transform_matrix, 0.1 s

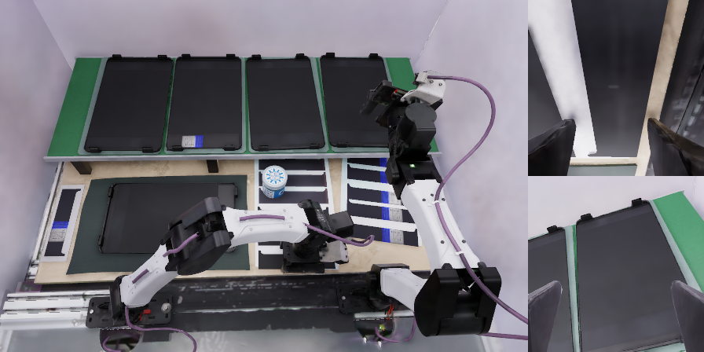R 395 -334 305, 98 -20 -7, -21 -95 -22, 90. L 110 -86 14, 1 0 -100, -100 4 -1, 59. Camera -180 19 963, 49 -6 -87, -6 -100 3
right matrix: 0.020 -0.210 0.978 0.395 -0.225 -0.954 -0.200 -0.334 0.974 -0.216 -0.066 0.305; gripper: 0.090
left matrix: -0.041 -0.999 0.013 0.110 -0.999 0.041 -0.005 -0.086 0.004 -0.013 -1.000 0.014; gripper: 0.059

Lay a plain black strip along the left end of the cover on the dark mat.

right matrix: 0.019 -0.210 0.977 0.395 -0.225 -0.954 -0.201 -0.334 0.974 -0.216 -0.066 0.305
left matrix: -0.044 -0.999 -0.002 0.106 -0.999 0.044 0.000 -0.084 0.000 0.002 -1.000 0.010; gripper: 0.057
